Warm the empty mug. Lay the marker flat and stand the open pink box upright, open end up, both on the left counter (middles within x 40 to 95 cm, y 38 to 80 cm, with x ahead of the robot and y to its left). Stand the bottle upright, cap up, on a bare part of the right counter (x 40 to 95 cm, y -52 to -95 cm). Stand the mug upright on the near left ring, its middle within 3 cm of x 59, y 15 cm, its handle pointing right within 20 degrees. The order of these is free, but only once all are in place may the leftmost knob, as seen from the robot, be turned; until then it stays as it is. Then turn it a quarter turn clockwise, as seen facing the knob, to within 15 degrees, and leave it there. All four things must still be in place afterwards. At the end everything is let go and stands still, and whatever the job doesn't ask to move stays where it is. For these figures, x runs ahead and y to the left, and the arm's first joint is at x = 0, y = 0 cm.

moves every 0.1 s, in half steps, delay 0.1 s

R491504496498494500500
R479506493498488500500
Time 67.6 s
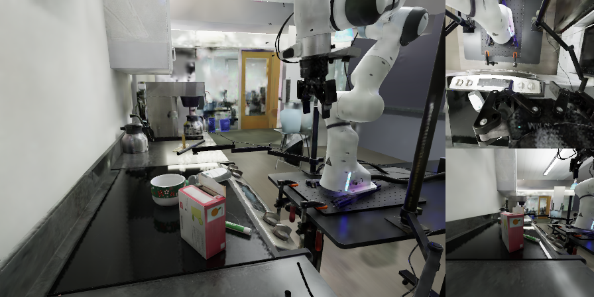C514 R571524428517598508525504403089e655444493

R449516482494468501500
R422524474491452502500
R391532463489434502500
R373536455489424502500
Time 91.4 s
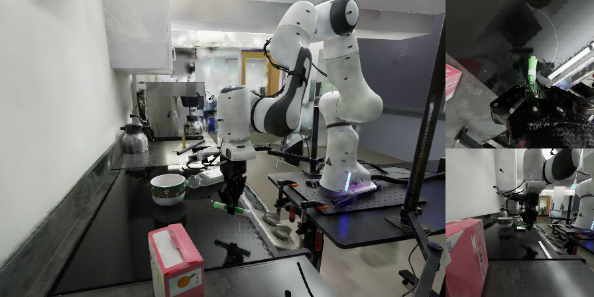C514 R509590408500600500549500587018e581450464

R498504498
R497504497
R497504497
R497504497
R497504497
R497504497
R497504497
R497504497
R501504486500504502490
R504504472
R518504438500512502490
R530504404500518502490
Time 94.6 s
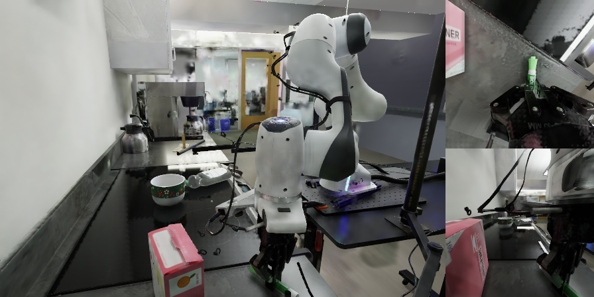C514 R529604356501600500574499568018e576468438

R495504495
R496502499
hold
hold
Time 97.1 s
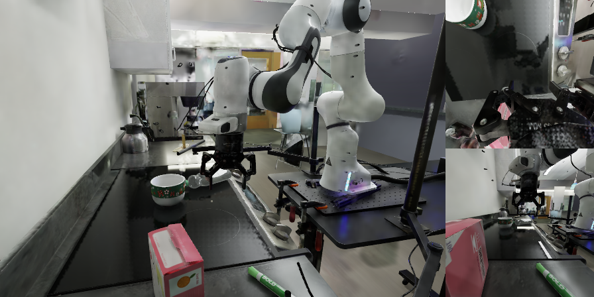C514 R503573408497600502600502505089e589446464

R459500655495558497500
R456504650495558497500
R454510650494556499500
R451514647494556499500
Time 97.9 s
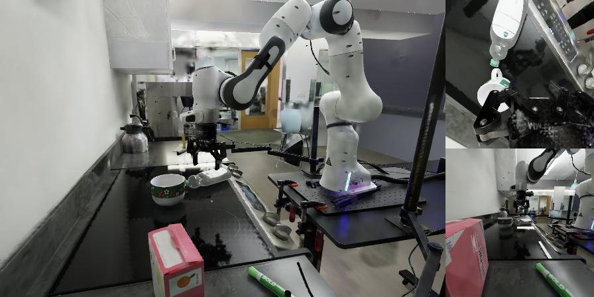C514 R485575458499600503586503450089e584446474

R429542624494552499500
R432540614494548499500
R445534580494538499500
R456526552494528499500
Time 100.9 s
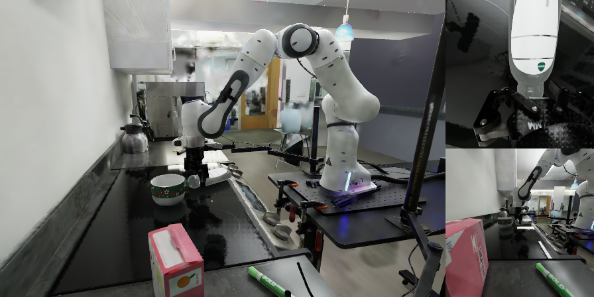C514 R473604485503600501562499421089e562463478

R489496502499498506460
R489498502501498506460
R491498502501498506460
R493500503499498504460
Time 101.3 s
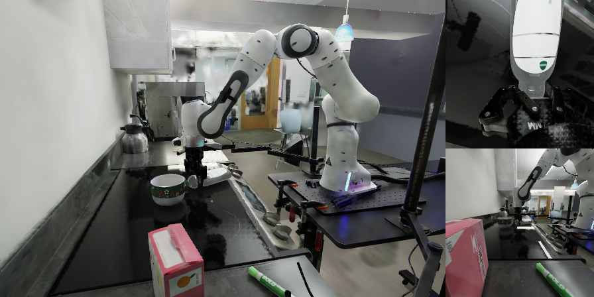C514 R472604485502600501562500422061e562463478

R500500502500498502460
R502502502500500502460
R502502502500500502460
R504502501
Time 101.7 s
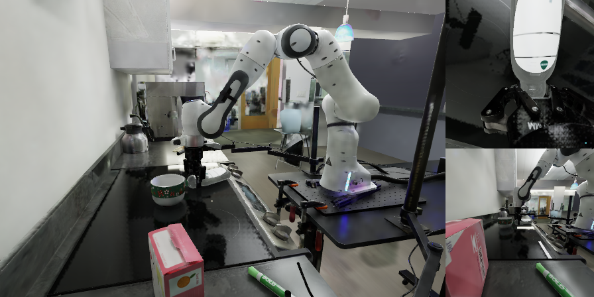C514 R471604485500600501563500422057e562463478

R506502499
R506502499
R506502499
R506500499
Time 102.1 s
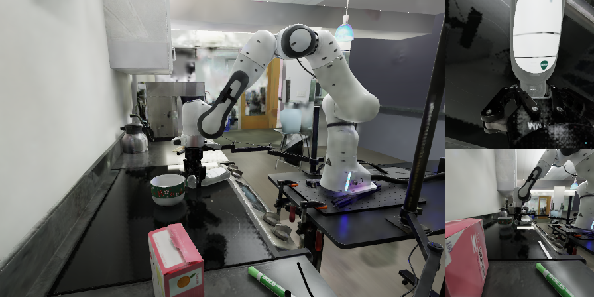C514 R471604485499600501563501422057e562463479

R506500499
R506500499
R506500499
R506500499
R506500499
R508490502
R507478504
R508448510
R508416518
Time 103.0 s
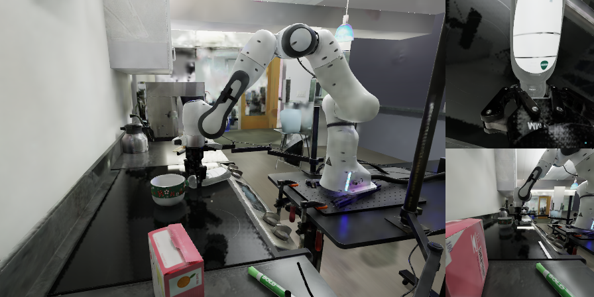C514 R472604485499600500563501422057e563462479

R506380526
R510356531
R513350534
R515354534
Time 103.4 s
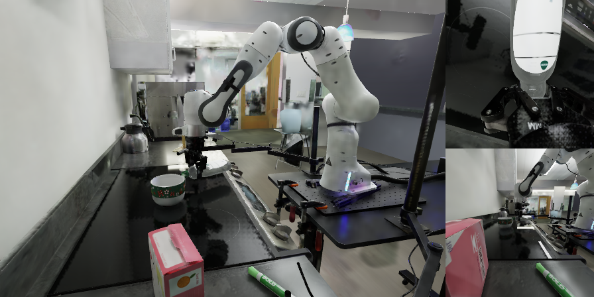C514 R472591488499600499562500421057e568457480

R516384530505498497490
R515414526507498497490
R510448521507498497490
R507470516507498495490
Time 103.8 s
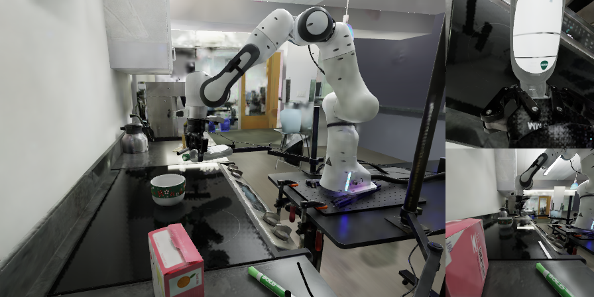C514 R473576490498600498562500421057e576450482

R505482515507498495490
R503484515507498495490
R499482514507498497490
R497480514507498497490
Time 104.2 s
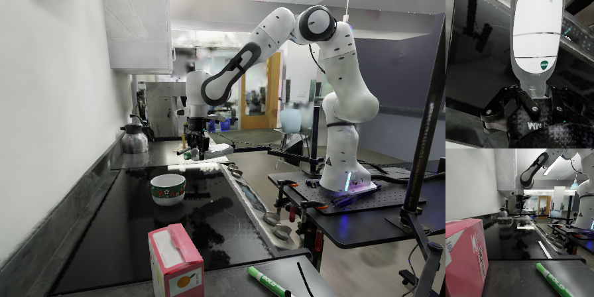C514 R475575490499600498562499422057e578449482

R495480511
R494482509
R493486505
R494494501
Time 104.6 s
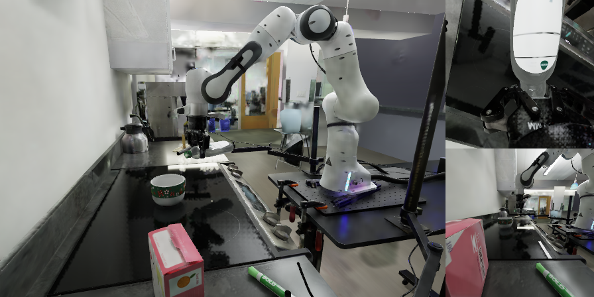C514 R475573492500600501563501423057e578449482

R497500497
R497504497
R498506498
R498506500
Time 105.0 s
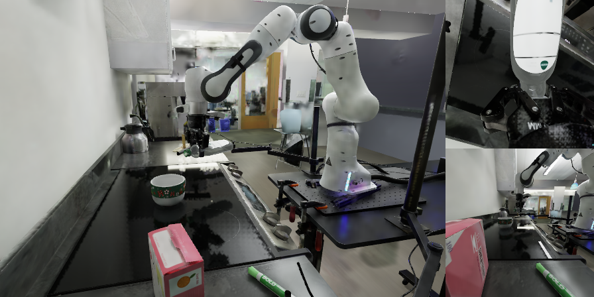C514 R474572492500600501563501422057e579449482

R498506502
R498506502
R498506502
R498506500
R498504500
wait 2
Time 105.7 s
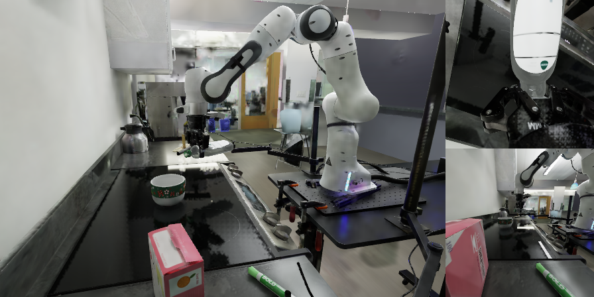C514 R475573492500600501563501422057e578449482

R496500499
R496500499
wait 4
R498490510
R498480520497502503490
R495452550496502507490
R498428575494502509490
R500398602491500512490
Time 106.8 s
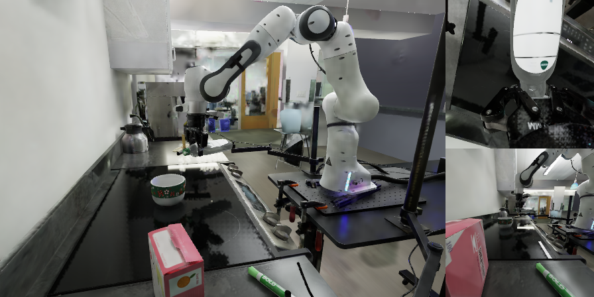C514 R473571496498600502562502421057e579449483

R505376616487500513490
R508364619484500515490
R509360617482500515490
R505368616482500518490
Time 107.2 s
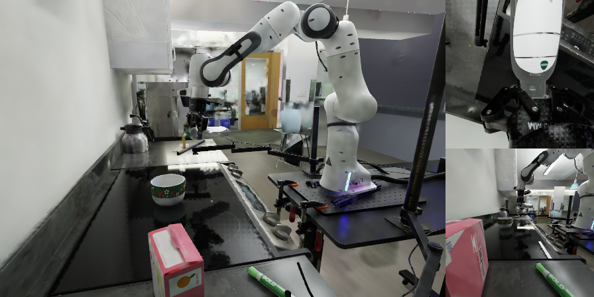C514 R471555515491600500560505420057e584446488

R499376615481500520490
R491390621478500524490
R486400626477500528490
R476414634474500533490
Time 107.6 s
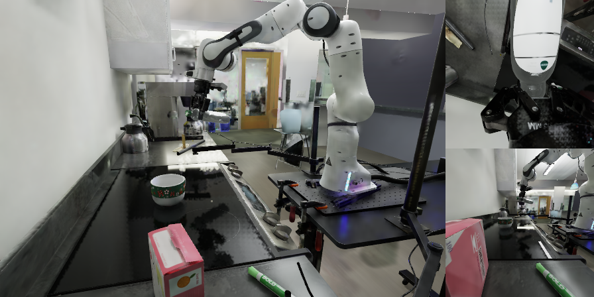C514 R470537536480598493557506418057e589444493

R469424641473500537490
R459442649472500541490
R449456655472502545490
R442470661471502549490
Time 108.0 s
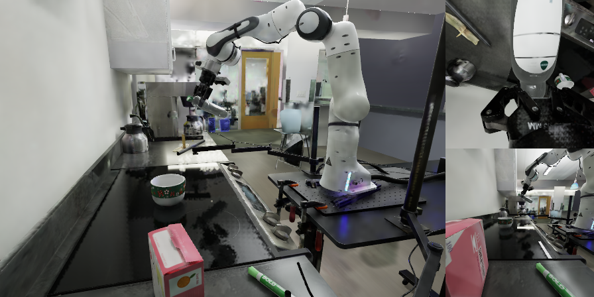C514 R467525558462591483553506415057e588446500

R437476664470502553490
R435496664466504562490
R435512662464506570490
R446544640461506575490
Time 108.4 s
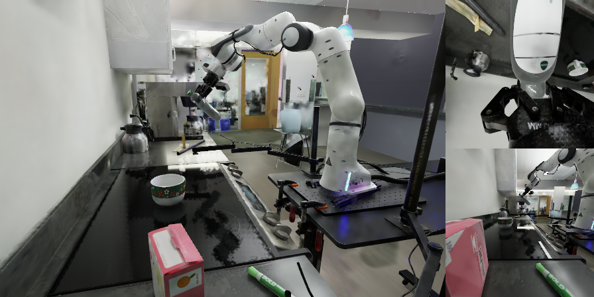C514 R461522582438574472547506412057e581454513

R457568621460508579490
R469594592459510581490
R480610571459512583490
R487616550463512576490
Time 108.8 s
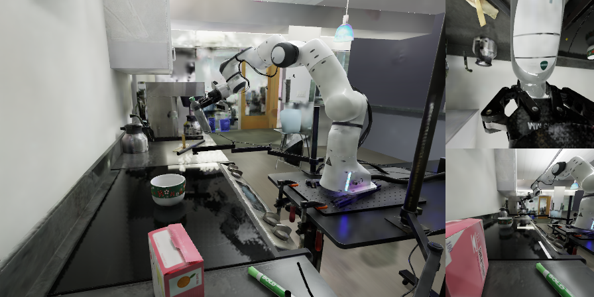C514 R456535599416540464540502409057e577469530

R493614541468512571490
R493590533480510551490
R492568527490508535490
R488532524497504522490
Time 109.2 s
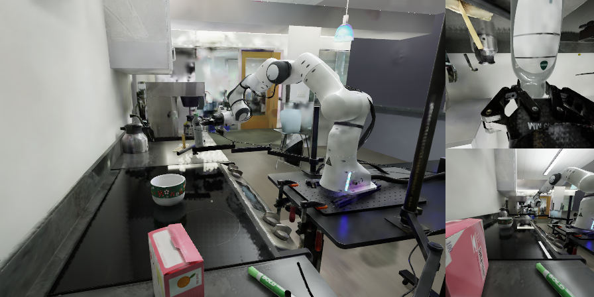C514 R457557602407509464536497407057e576485543

R487504520500504516490
R490488518503504513490
R495488515502504511490
R498490516502504509490
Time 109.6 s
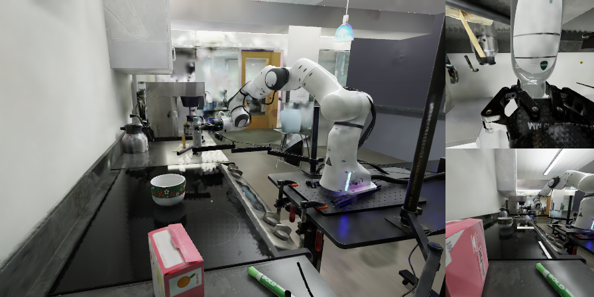C514 R456561603407504464536497407057e576492546

R499490514502504509490
R501490515502504509490
R501490513500504508490
R501490513500504508490
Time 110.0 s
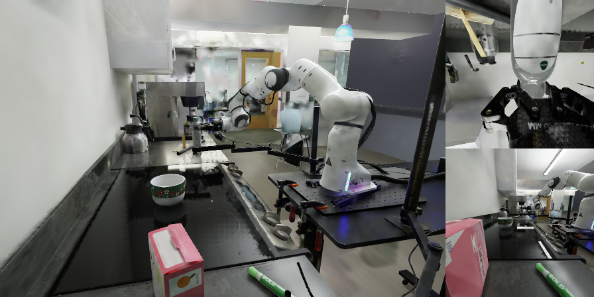C514 R455561604407504464536498407057e576493546

R502492509501504506490
R501492504
R500494500
R500496498
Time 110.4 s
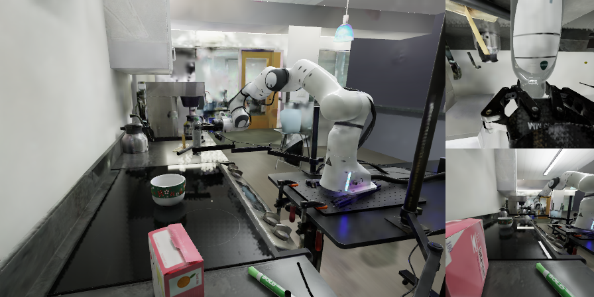C514 R455560605406501466534500406057e576493547

R501498496
R500498498
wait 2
R500498498498500500532
R500498498498500500532
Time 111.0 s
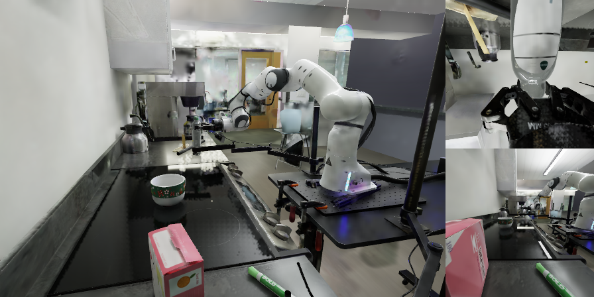C514 R455560605406501466534500406057e576493547

R500496498498500500532
R502498498500500498523
R502498498500500498514
R502496498500500498505
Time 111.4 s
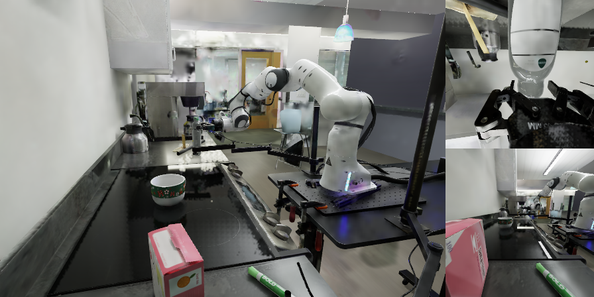C514 R455560605406500466534500406086e576493547

R512488503
R523480507
R552458516
R580438520501498496500
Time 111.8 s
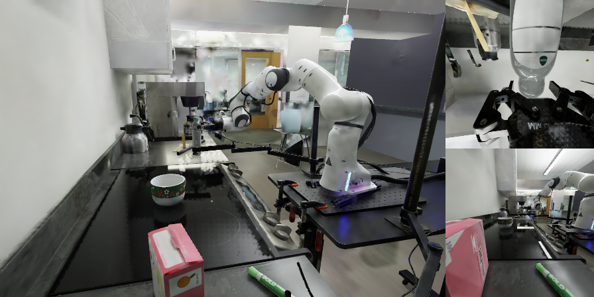C514 R456558606406500466534501406089e577492547

R588416501507494485500
R583402476513490476500
R555390426525482461500
R532382384536478451500
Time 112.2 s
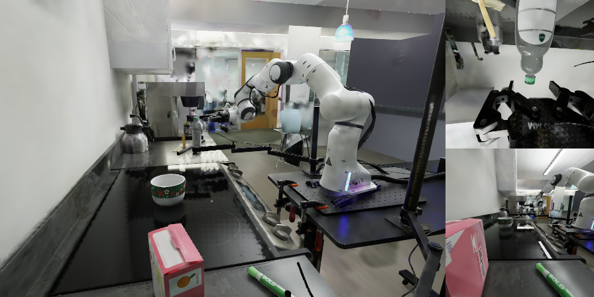C514 R466546609407504464536504407089e582482545

R512398347544476440460
R501416330549478437460
R500452318551480438461
R504484316550482441472
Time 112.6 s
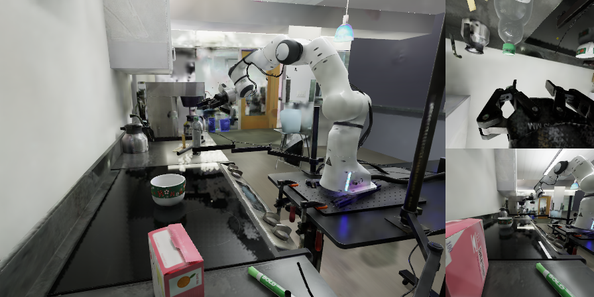C514 R465529590418535455552512415070e584462529

R509516320547484445481
R514534327544484448492
R515544333543486454500
R513546339542488458500
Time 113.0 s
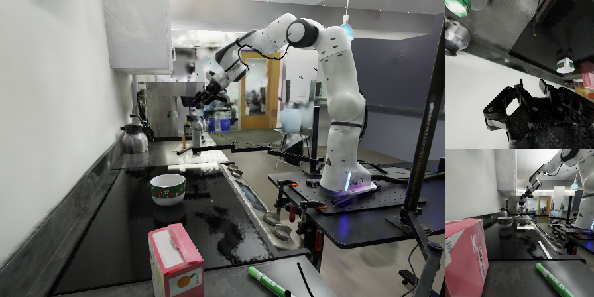C514 R462528561437564457565514426046e586450510

R513548341539488462500
R511548343539488464500
R510552344536490469500
R509552350535490473500
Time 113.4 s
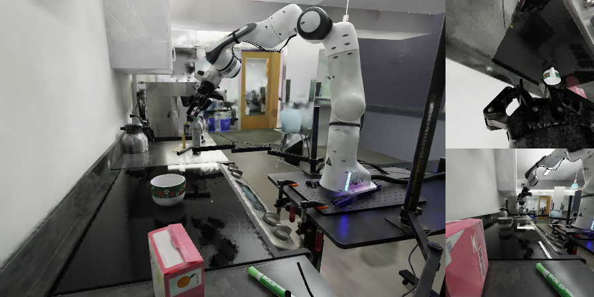C514 R462536534456582464575512435047e589445499

R510558353532492476500
R509560357530492478500
R507562358529494480500
R503562359529494482500
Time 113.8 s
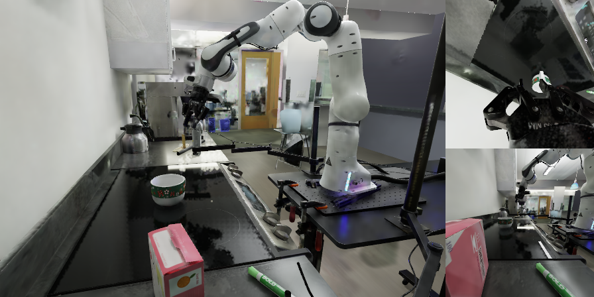C514 R464546508471592473581508442047e589444492

R499564358526494483500
R493566359526494485500
R486572360525494487500
R482574359523494487500
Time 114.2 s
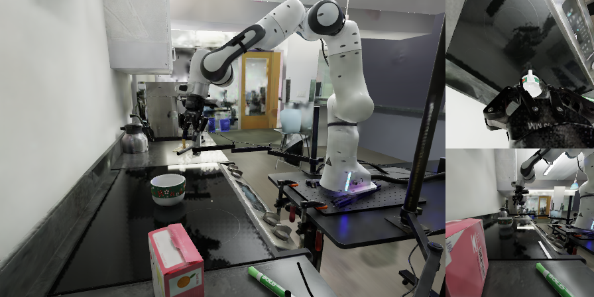C514 R467556484484597482585504447047e586445486

R477576356523492487500
R469574354523492487500
R465568363521492488500
R465562373520494486500
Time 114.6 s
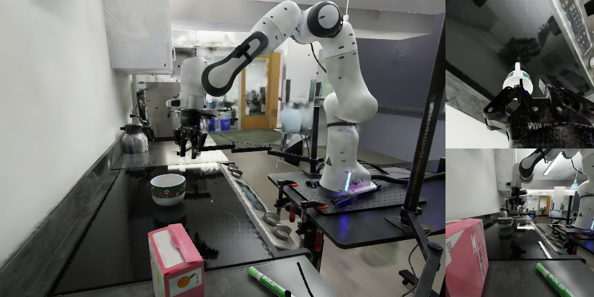C514 R469567461493599492588502452047e579449479

R463548408517496489500
R463534436514498493500
R464516469511500498500
R465506490508500500500
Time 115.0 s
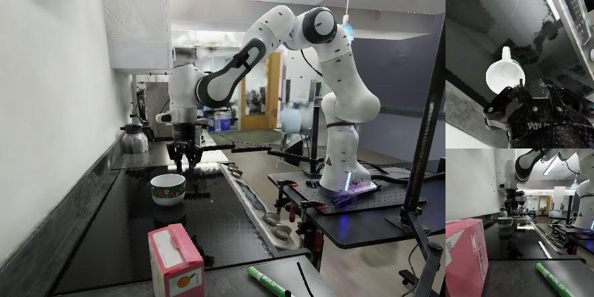C514 R468575445500600498589499455047e572454473

R469498501506500501500
R472494504505502503500
R474496505505502503500
R476496505505500503500
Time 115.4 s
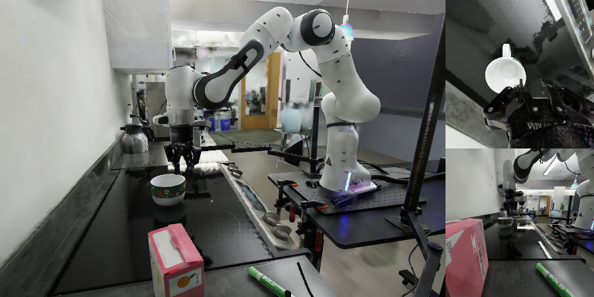C514 R467575444501600499589499455047e570456472

R481498504
R487502501
R492502500
hold
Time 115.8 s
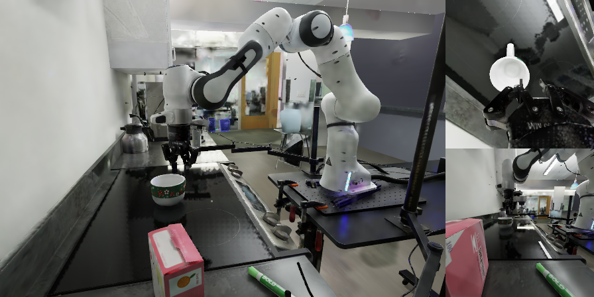C514 R464575445499600501589501455047e569457472

hold
hold
R504498499
R504498499
R504498499
R504498499
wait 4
R503510503
R503520503500502500500
R504548501
R502576500
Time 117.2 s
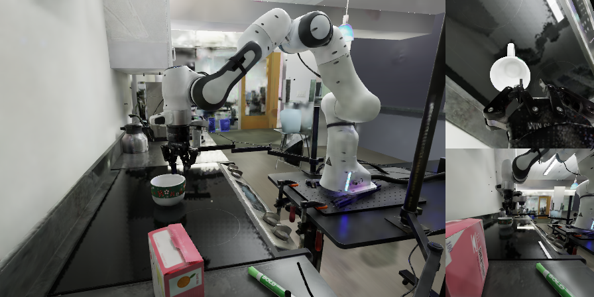C514 R464576445500600501589501455047e568458472

R498584498
R494584499
R492566498
R490550498
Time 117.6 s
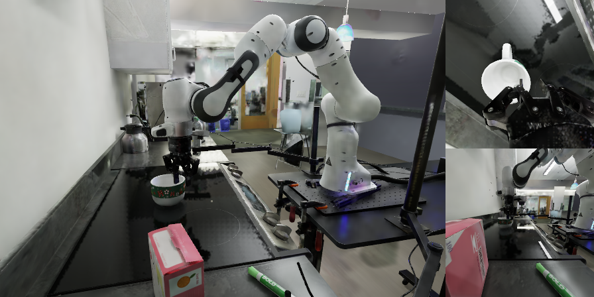C514 R466586445502600501589499454047e565461471

R490530498
R490516498
R490510498499502506460
R490508498499502506460
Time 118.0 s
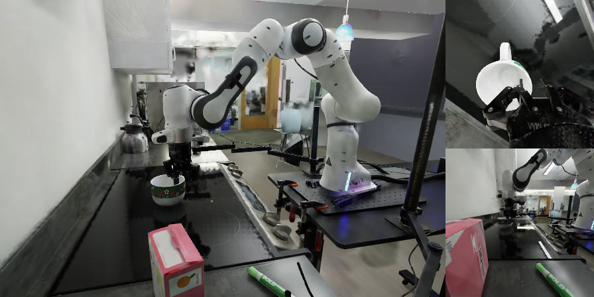C514 R466590445502600501589499454045e563463471

R491508496499502506460
R491508496499500506467
R494508499499500504477
R498508500500500502487
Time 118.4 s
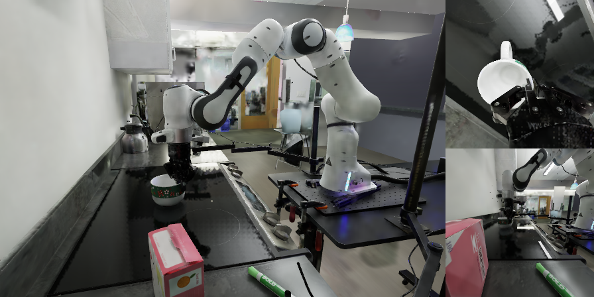C514 R464590445500600501589500454010e563463471

R502508500500500500493
R502508500500500500494
R502508500500500500494
R502506500
R502498500
R502488500
R502464500
R502440500
R504430501
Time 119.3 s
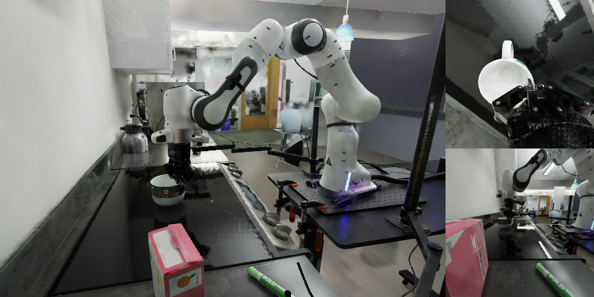C514 R464590444499600501588501453007e563463471

R504424501
R506430501
R506438501
R506448501
